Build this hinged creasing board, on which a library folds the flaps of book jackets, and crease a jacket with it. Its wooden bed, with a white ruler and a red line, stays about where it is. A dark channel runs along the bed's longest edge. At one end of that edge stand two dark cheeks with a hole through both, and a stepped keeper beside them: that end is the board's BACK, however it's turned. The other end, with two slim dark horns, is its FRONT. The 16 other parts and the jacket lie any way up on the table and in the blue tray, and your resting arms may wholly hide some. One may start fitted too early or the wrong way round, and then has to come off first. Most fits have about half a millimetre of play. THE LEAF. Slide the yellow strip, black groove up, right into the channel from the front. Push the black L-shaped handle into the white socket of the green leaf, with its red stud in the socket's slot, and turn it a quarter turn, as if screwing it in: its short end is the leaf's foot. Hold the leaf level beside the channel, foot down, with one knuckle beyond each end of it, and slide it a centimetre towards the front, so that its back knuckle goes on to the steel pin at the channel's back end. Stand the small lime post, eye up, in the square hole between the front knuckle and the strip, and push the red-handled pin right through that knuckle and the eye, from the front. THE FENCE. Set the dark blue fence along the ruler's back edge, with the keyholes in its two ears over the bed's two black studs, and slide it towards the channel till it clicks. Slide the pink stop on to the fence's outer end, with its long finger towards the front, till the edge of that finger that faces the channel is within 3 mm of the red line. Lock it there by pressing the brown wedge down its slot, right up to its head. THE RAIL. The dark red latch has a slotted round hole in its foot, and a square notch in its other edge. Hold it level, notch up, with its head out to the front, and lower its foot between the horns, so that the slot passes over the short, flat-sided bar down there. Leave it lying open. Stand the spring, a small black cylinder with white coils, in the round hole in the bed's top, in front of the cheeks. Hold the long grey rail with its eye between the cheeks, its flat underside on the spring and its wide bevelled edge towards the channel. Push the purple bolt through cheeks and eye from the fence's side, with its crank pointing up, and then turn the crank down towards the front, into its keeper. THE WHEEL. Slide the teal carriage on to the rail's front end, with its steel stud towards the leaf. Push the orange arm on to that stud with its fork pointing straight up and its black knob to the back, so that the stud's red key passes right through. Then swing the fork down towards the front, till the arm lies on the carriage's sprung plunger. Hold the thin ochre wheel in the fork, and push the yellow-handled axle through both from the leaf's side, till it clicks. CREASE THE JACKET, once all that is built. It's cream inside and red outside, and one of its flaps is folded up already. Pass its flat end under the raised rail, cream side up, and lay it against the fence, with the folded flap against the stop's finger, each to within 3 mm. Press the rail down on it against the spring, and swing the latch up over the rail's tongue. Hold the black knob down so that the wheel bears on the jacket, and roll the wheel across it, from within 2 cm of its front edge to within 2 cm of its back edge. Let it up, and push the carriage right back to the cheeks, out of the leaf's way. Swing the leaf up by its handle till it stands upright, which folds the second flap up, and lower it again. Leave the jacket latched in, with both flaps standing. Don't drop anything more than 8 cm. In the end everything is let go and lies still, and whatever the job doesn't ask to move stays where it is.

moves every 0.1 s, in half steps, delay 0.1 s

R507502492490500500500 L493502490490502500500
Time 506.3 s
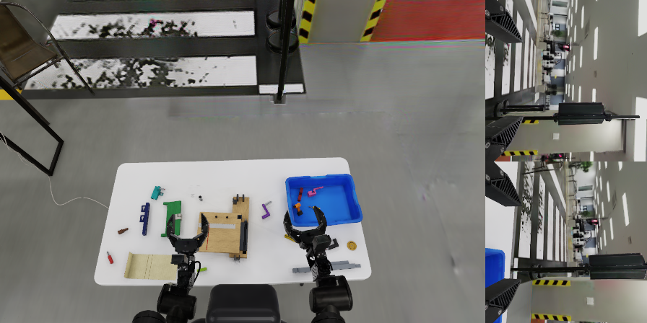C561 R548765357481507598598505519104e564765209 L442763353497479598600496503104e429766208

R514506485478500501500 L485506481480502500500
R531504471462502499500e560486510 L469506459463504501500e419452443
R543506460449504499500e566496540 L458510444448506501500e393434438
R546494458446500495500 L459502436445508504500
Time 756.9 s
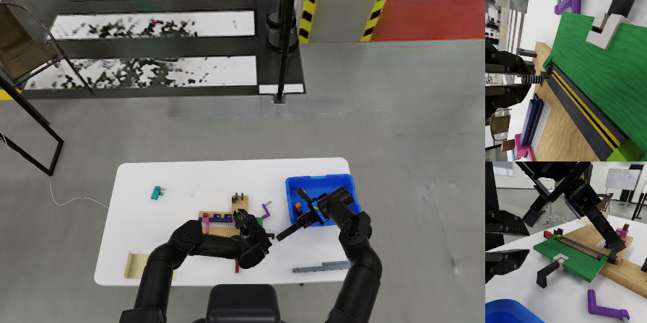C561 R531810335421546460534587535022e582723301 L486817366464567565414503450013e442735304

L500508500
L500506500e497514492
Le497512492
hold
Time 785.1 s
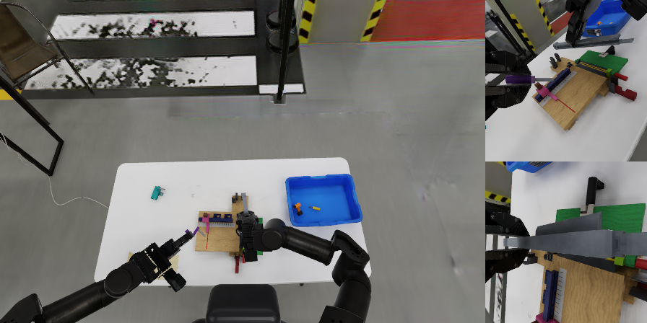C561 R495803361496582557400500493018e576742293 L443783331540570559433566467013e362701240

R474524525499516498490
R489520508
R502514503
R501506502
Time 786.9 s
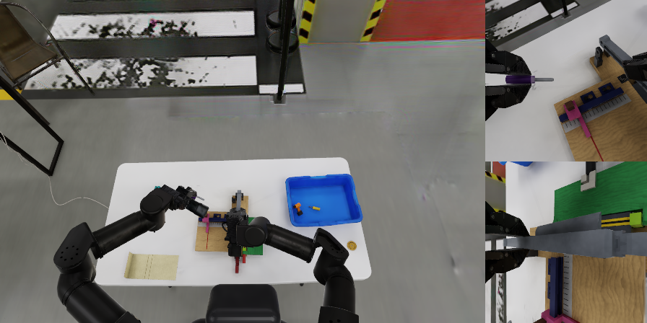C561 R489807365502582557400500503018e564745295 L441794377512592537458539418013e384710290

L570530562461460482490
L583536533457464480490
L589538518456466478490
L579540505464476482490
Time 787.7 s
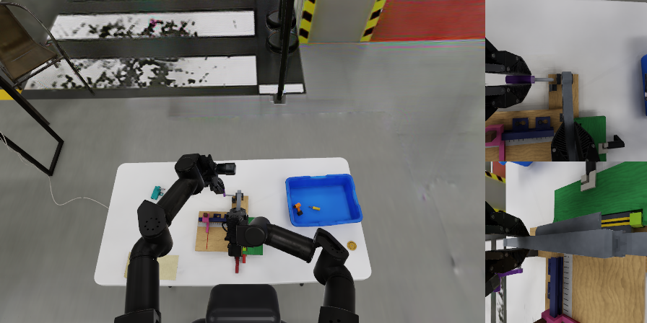C561 R489807365502582557400500503018e564745295 L469806387526596499497500400013e431719311

L500508497
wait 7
R500502497
R500504497
R500504497
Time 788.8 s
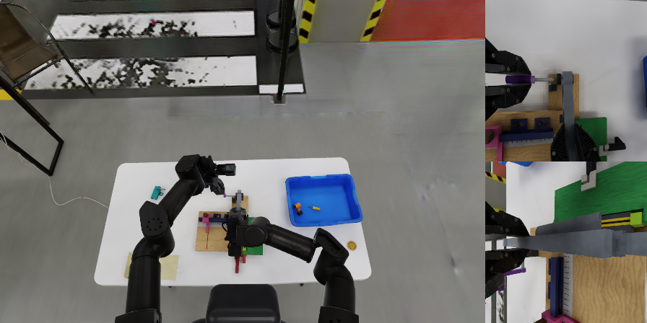C561 R489807366502582557400500503018e564745295 L469808387526596499497500400013e432720311

R500504497
R500504497
R500504497
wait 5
R502500499
hold
hold
hold
hold
R500504500
R500506500
R502510499
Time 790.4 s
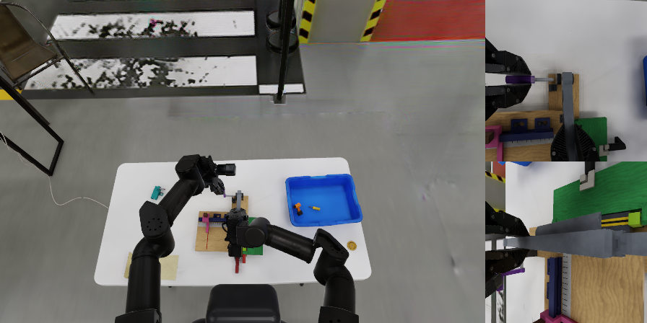C561 R489808365502582557400500503018e564745295 L469808387526596499497500400013e432720311

R499512498
R499518498
R499520498
R499516498
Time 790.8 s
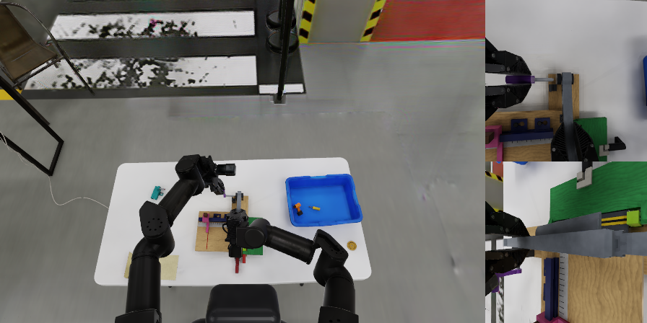C561 R489811365502582557400500502018e564746294 L469808387526596499497500400013e432720311

R500514500
R500514500
R499514498
R499514498
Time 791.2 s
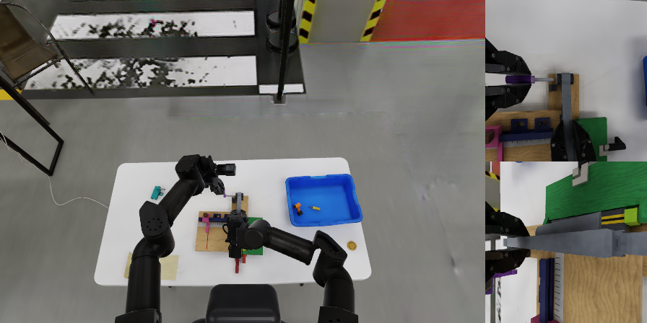C561 R489813365502582557400500502018e563746294 L469808387526596499497500400013e432720311

R499512498
R499508498
R500502500
hold
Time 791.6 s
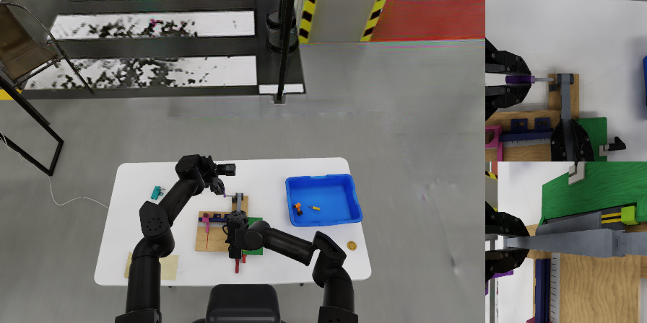C561 R489815365502582557400500503018e563747294 L469808387526596499497500400013e433720311

hold
L503500500
L507500500500500503490
L510500500
L511498502
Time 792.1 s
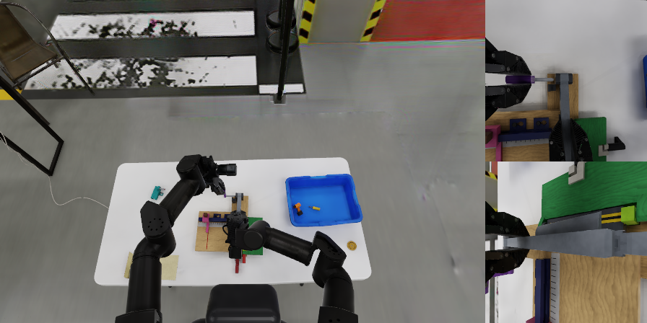C561 R489815365502582557400500503018e563747294 L470808387526597499497500400013e434720311

L510498503
L511496502
L513496500
L514496502
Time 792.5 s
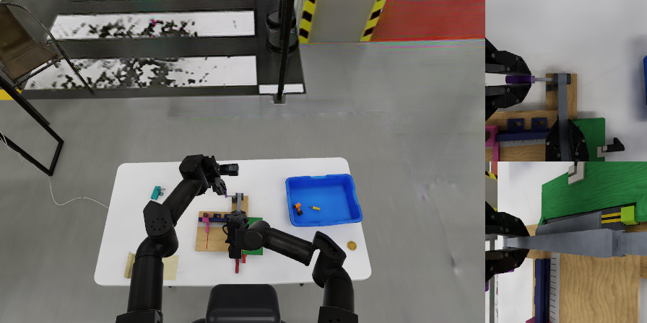C561 R489815365502582557400500503018e563747294 L471808387525597499498499400013e435720311

L514496502
L513496500
L513496500
L513496500
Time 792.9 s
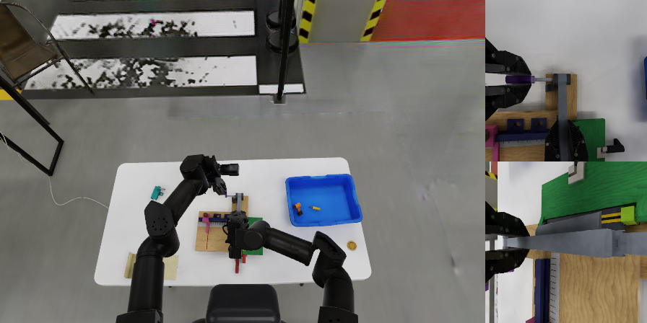C561 R489815365502582557400500503018e563747294 L471808387524597499498499400013e436720311

L512496499
L510496500
L507498500
L507498500
L504498499
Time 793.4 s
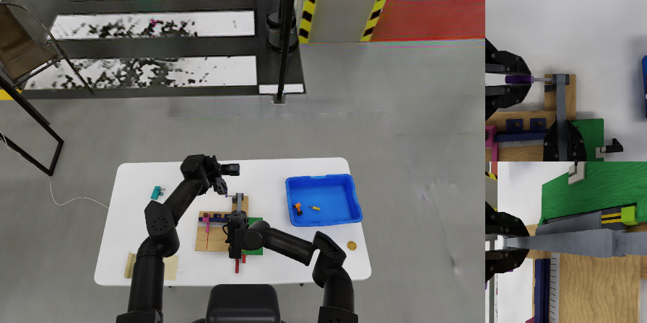C561 R489815365502582557400501503018e563747294 L472808387525597499498500400013e436720311

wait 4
L497500500
L490500500
L490500500
L491502502
L491502502
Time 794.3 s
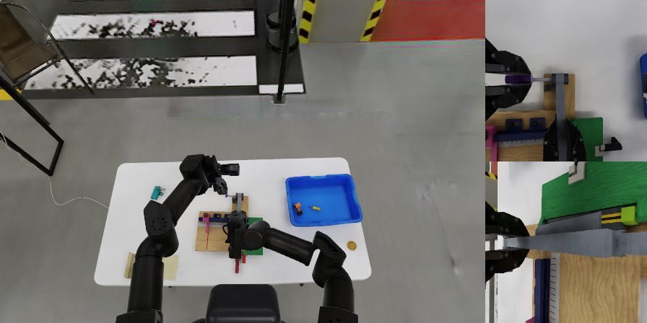C561 R489815365502582557400501503018e563747294 L472807387526597499497500400013e436720311

L491502502
L491502502
L491502502
L493502500
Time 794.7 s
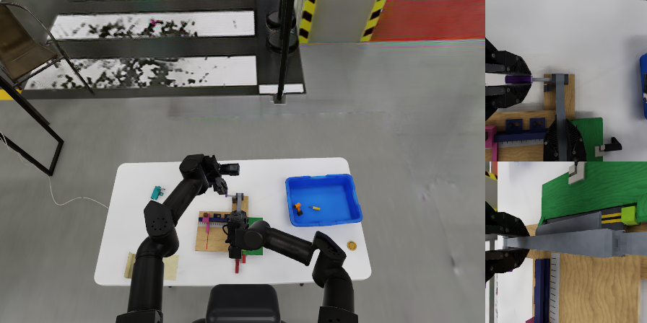C561 R489815365502582557400501503018e563747294 L472807387526597499497500400013e436720311

L493502500
L493502500
L493502500
L496500501
hold
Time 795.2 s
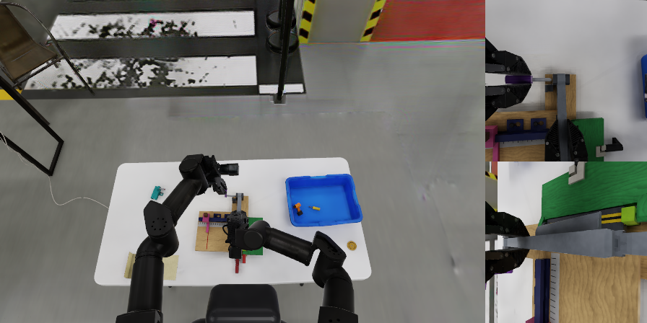C561 R489815365502582557400501503018e563747294 L472808387525597499497500400013e435720311

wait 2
L497500500501500494490
L497500500499500486490
L497500500499500488490
hold
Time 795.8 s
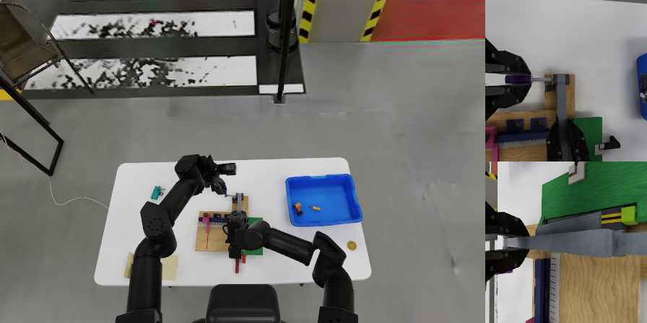C561 R489815365502582557400501503018e563747294 L471808387530595499497500400013e434721311

hold
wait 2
L502500499500500497490
hold
hold
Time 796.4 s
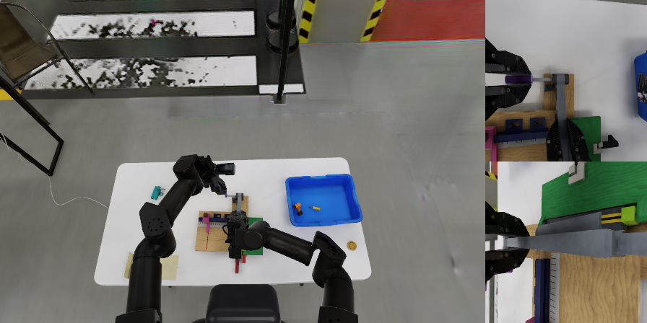C561 R489815365502582557400501503018e563747294 L471807387532595499497500400013e433721311

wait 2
L503500500
L506500501500500497490
L510500500
L512500499
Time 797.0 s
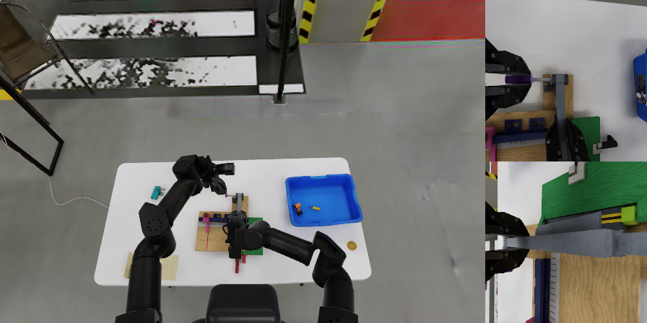C561 R489815365502582557400501503018e563747294 L472807387533595499497500400013e433721311

L512500499
L509500498
L507500500
L507500500e511500502
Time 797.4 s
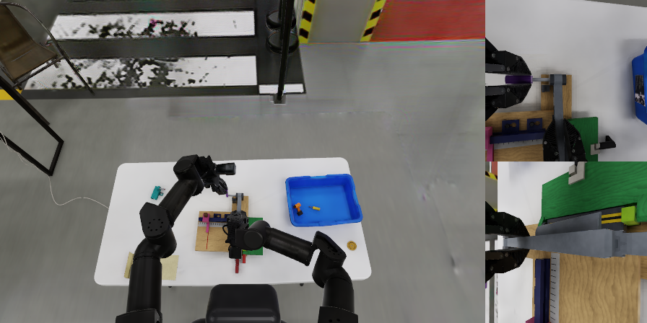C561 R489815365502582557400501503018e563747294 L472807387533594499498500400013e434721311

L507500500
L507500500
L506500498
L506500498
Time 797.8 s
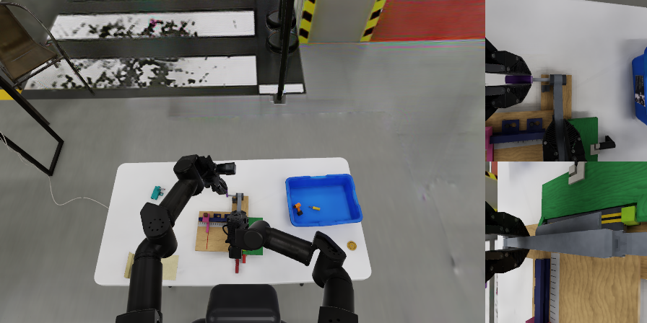C561 R489815365502582557400501503018e563747294 L473807388533594499498500400013e434721311

Le507500500
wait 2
L504500499
L509500498
L510500500
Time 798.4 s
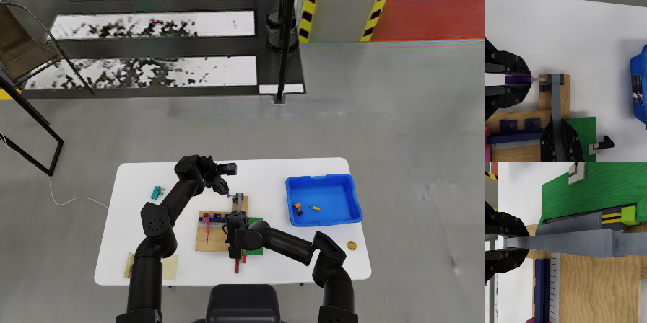C561 R489815365502582557400501503018e563747294 L474807387533594499497500400013e434721311

L509500498
L504500499
hold
hold
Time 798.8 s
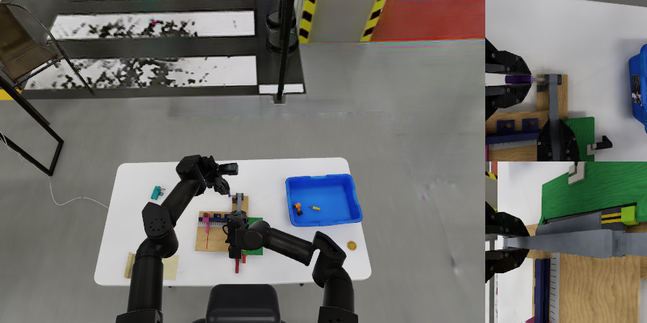C561 R489815365502582557400501503018e563747294 L475807387533594499497500400013e435721311

hold
hold
R500500500500500500514
R500500500500500500507
R502502499500500500505
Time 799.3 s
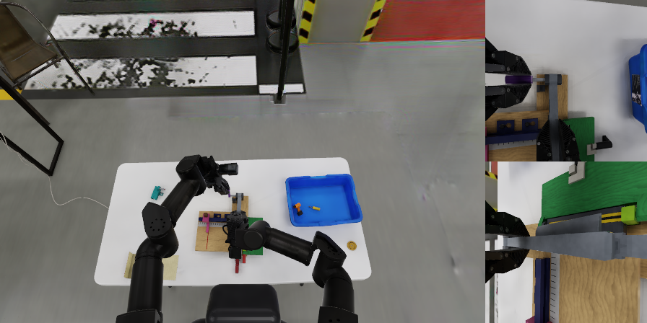C561 R488815365501582557400500502021e563747294 L475807387533594499497500400013e435721311

R506504498
R506504498
R506504498
R504504499 L506500501
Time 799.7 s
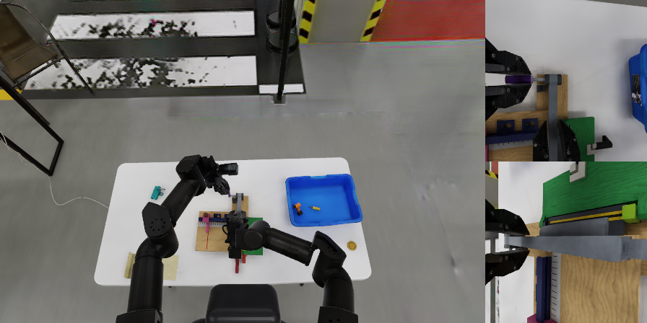C561 R488815365501582557400500502024e563747294 L475807387533594499497500400013e435721311

R502504499 L510500500
L514500499
L514500499
L512500499
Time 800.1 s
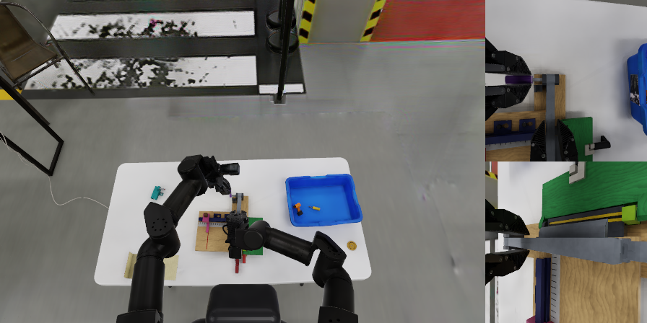C561 R489815365502582557400500502024e563747294 L477807387533594499497500400013e437721311

L510500500
L512500499
L510500500
L507500500e516500501
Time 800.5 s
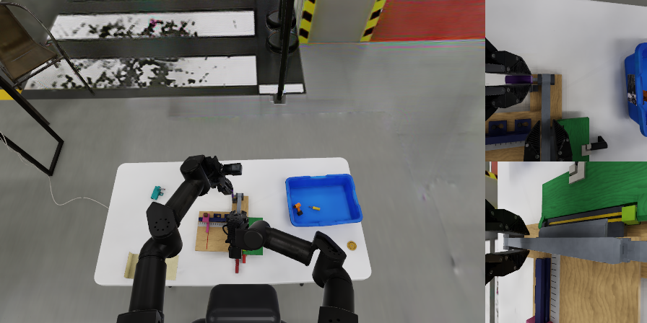C561 R489815365502582557400500502024e563747294 L479807387533594499497500400013e438721311

L504500499
hold
hold
hold
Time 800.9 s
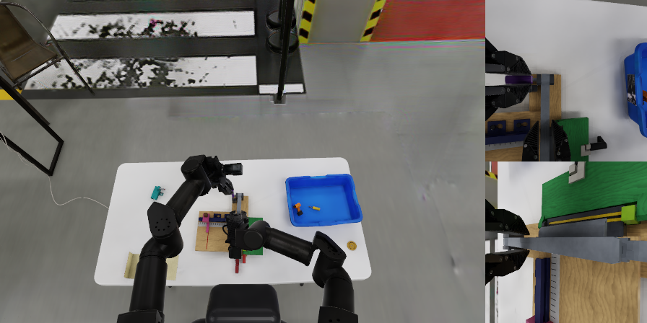C561 R489815365502582557400500502024e563747294 L479807387533594499497500400013e439721311

L507500500
L510500500
L513500500
L514500499
L507500500
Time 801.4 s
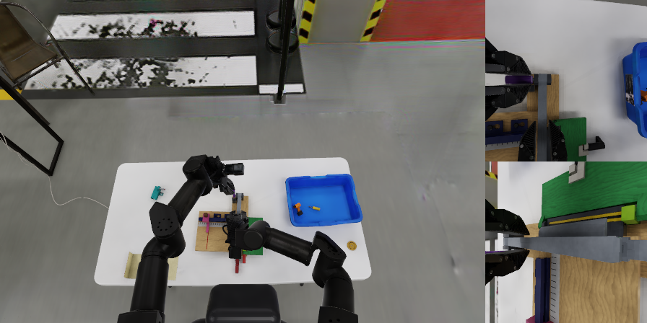C561 R489815365502582557400500502024e563747294 L481807387533594499497500400013e441721311

L504500499
L504500499
hold
hold
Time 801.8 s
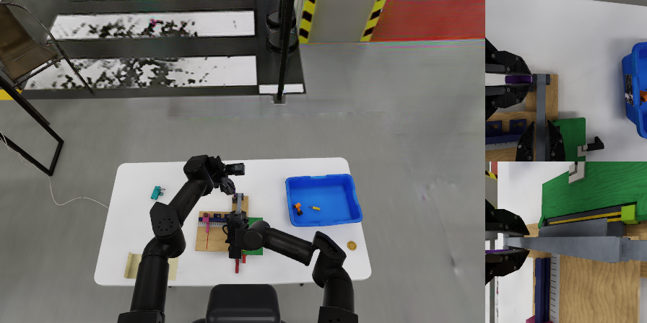C561 R489815365502582557400500502024e563747294 L481807387533595499497500400013e441721311

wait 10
R501492494 L503500500500502500514
R500486490
R500474483 Le493500500
R501466479 L491500502501498502493e486500501
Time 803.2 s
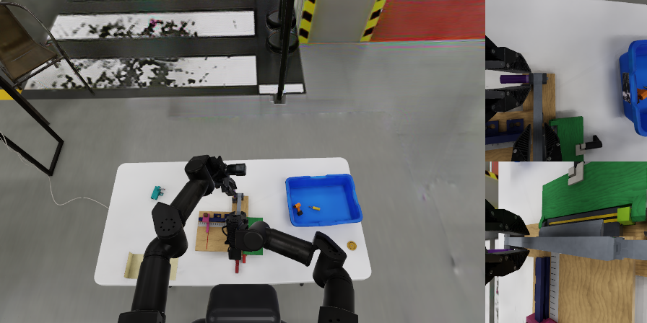C561 R488813363502582557400501502024e564747293 L483807387533594499496500400023e442721311

R509460476 L492500499503498500490e456502501
R518458474 L498500494504500499492
R545470483 L502500489509500498500
R564482489 L503500488509502498500
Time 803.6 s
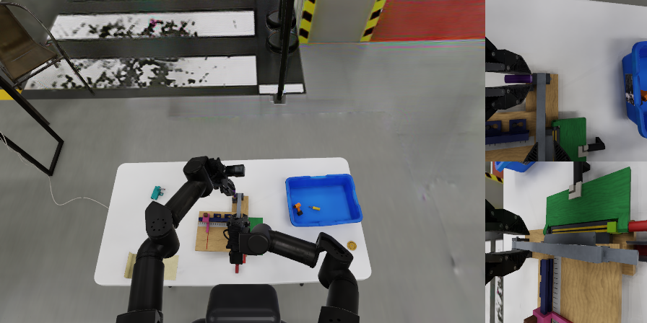C561 R491806358502582557400501502024e569746292 L481808386533595502497503400016e434721310

R568492494 L504500485507502500500
R564490492 L503500488509500498500
R568490491 L500500487509500498500
R566490495 L500502487507500500500
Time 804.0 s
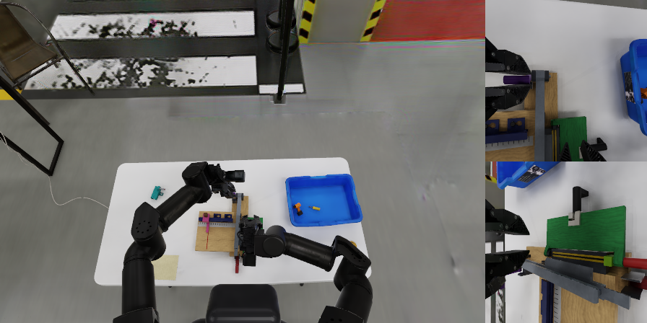C561 R504805356502582557400500502024e581744288 L482808384533594508497509400016e424722309

R564490494 L502502486510500500500
R567488492 L501504484513500500500
R565490493 L500508483514502499500
R554492495 L502508483514502499500
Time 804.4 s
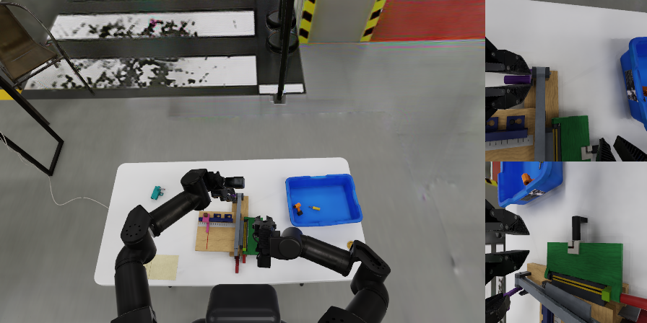C561 R517803354502582557400500502024e591740283 L482809381533593515497517402016e416724306

R529494498 L498510484513500500500
R510496500 L501508484512500499500
L499510486512500499500
L499510488513500500500
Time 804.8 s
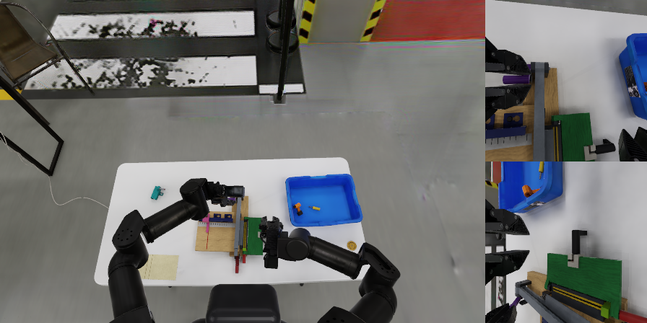C561 R522803354502582557400501503024e596738281 L482811378534591523497526403016e410726303

L500512487513500500500
L500514487513500500500
L499516488513500500500
L497516490514500499500
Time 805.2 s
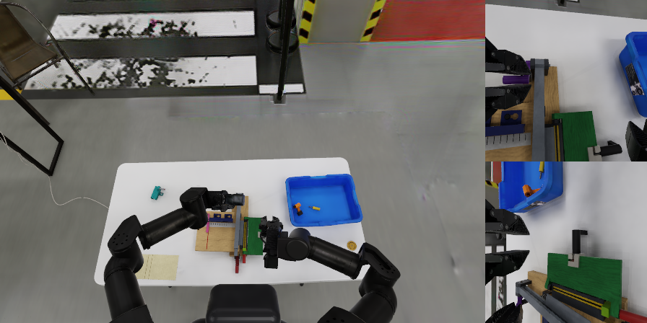C561 R522802354502582557400500502024e596738281 L482813376534588532497535406016e406729300

L497516490513500500500
L497518490513500500500
L500516493513500500500
L497520492510500500500
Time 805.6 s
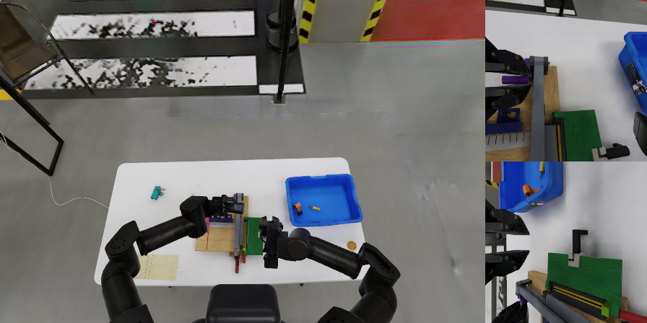C561 R522802354502582557400500502024e596738281 L482816375535584541497544410016e404732297

L498514494507500500500
L498512497507500500500
L499510498508500501500
L499508498508500501500
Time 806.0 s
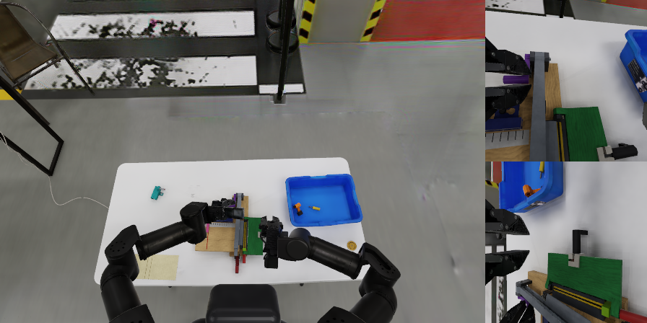C561 R522802354502582557400500502024e596738281 L482819374535582546498549413016e403735295

L499506498506500501500
L497506500
L496504501
L497502500
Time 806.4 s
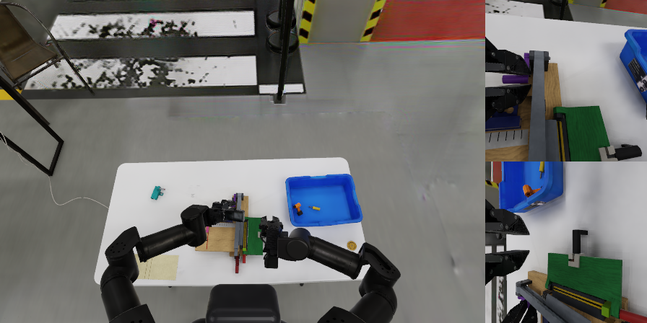C561 R522802354502582557400500502024e596738281 L482820374535580548498552415016e402736294

hold
hold
L497502500501500502507
L497502500501500502507
L497500500500500500506
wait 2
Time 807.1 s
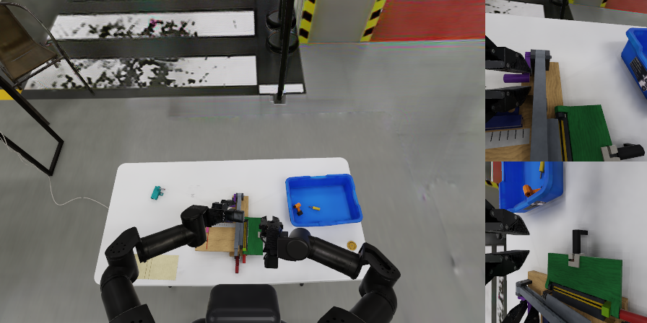C561 R522802354502582557400500502024e596738281 L481821374534581548497552415022e402736294

hold
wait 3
L500492497
L498484491
L490472487
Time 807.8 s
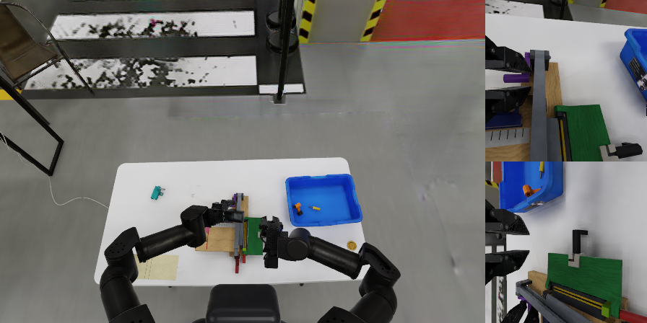C561 R522802354502582557400500502024e596738281 L482820373535580548497552415022e401735293

L486466485
L485462484
L485462481
L488466484
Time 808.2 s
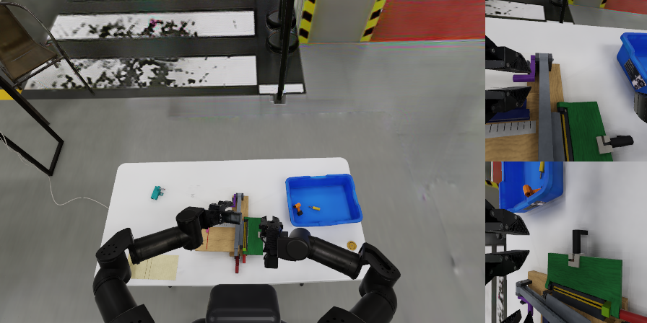C561 R522802354502582557400500502024e596738281 L479813370535581548497552415022e397733292

L488472487
L492484493
L497494500
hold
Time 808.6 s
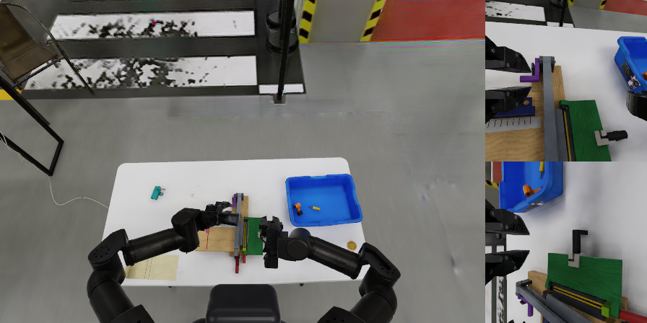C561 R522802354502582557400500502024e596738281 L477809368535580548497552415022e393731290

hold
L481496515498492497531
L462492529498482494532
L417486553497466490524
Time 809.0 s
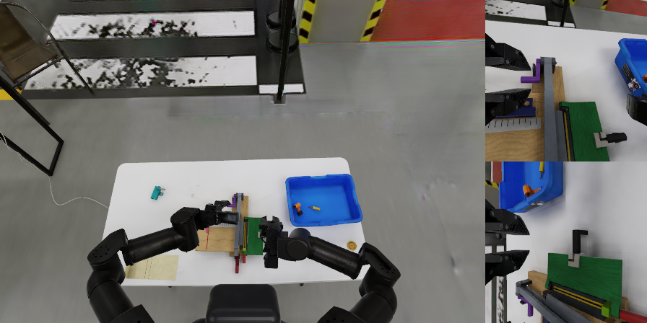C561 R522802354502582557400500502024e596738281 L475808369534580549501552414037e393731290

L389484562494454485509
L367484566492448483500
L367488556491448482500
L361496545490448483500
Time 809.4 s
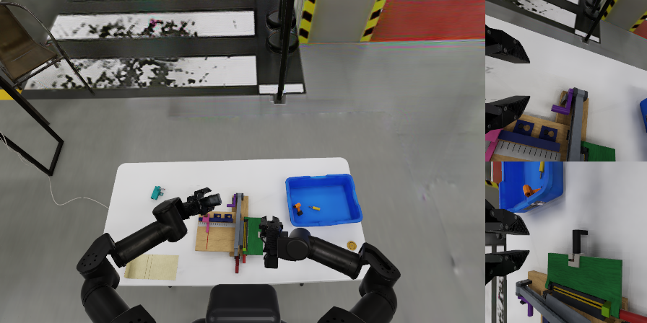C561 R522802354502582557400500502024e596738281 L454805380527579554533545417053e388730285

L358500538488450481500
L358506528488450481500
L353510521488448481500e487510477
L355518507484450479500e491512479
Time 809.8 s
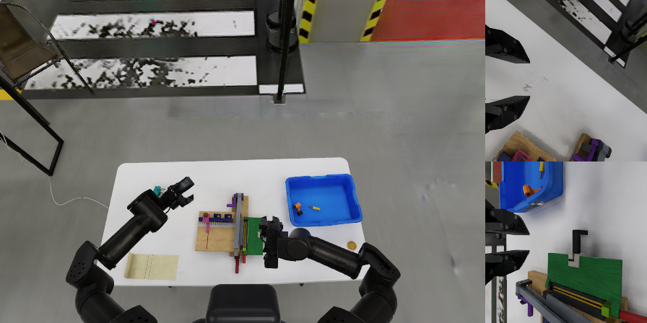C561 R522802354502582557400500502024e596738281 L427805387519581556566532432053e384730281

L356524499483448478500
L356528489485448476500
L358532482483448475500
L377538480484454479500
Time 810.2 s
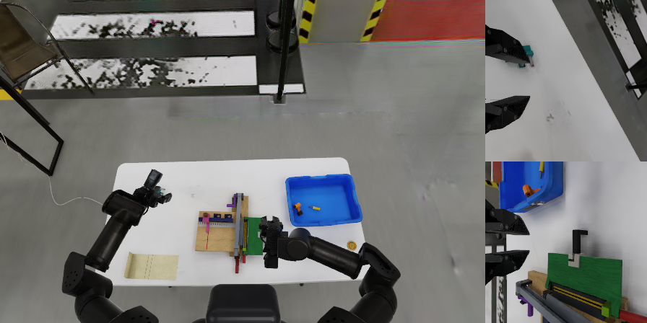C561 R522802354502582557400500502024e596738281 L399810387513584552590512457053e383732278

L404540485487462482500
L454532495494480489500
L480520507499492496500
L500510507
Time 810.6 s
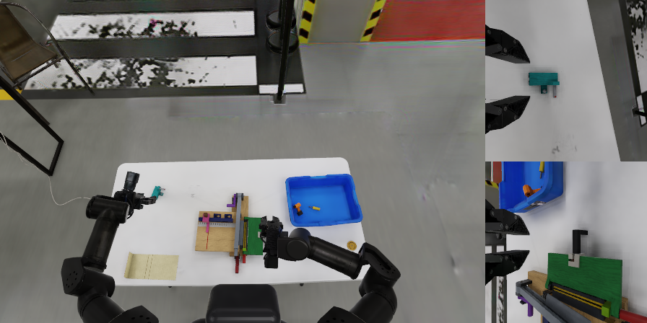C561 R522802354502582557400500502024e596738281 L384817385511587548597500477053e384732279

L498504501
hold
hold
L500522513
L501538522
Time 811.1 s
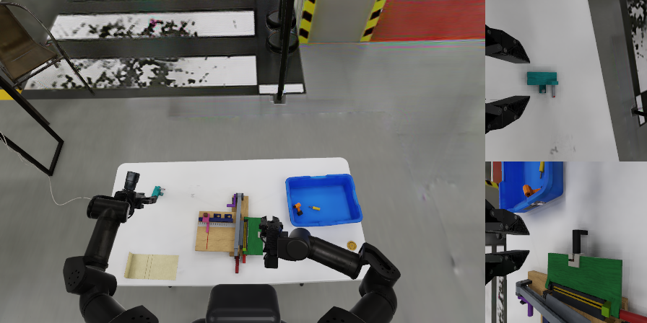C561 R522802354502582557400500502024e596738281 L383818386512587549597499477053e386733281

L507542520
L500532517
L498520511
L500516507
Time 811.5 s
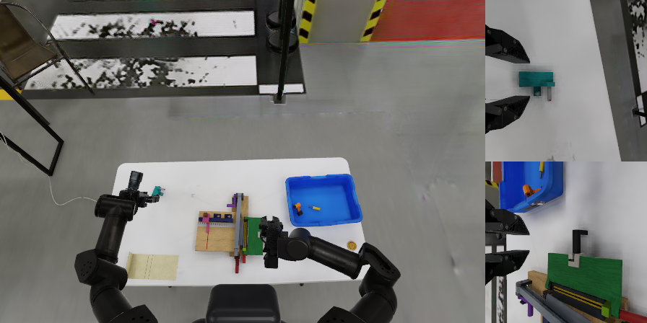C561 R522802354502582557400500502024e596738281 L384825390512587549597499477053e392735286

L502516509
L503516508
L500514507
L498514507
